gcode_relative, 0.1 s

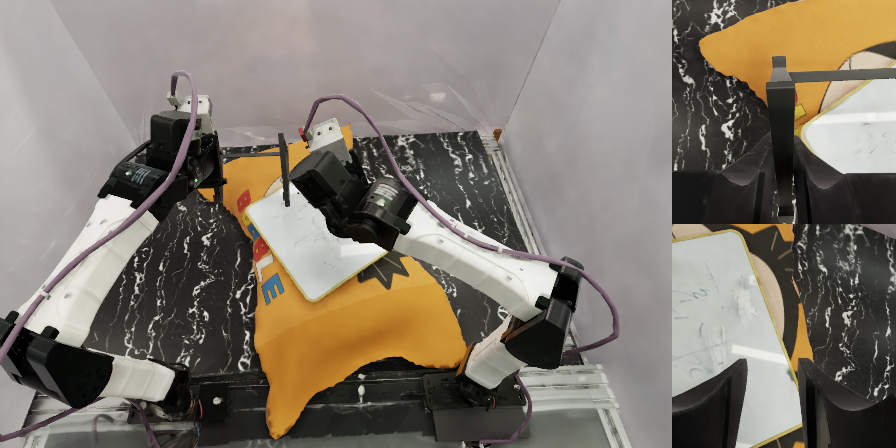R 302 -57 324, 89 3 -45, 18 -94 29, 36. L 378 198 314, 85 -2 -52, -2 -100 1, 9. Camera -166 -36 882, 57 0 -82, -4 -100 -3

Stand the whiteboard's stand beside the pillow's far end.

T1 G91 G1 X-3.3 Y-0.3 Z-0.7 A-1.5 B-0.7 C0.7 S36.3
T2 G91 G1 X-2.2 Y11.1 Z0.4 A0.2 B0.5 C-0.2 S0.0
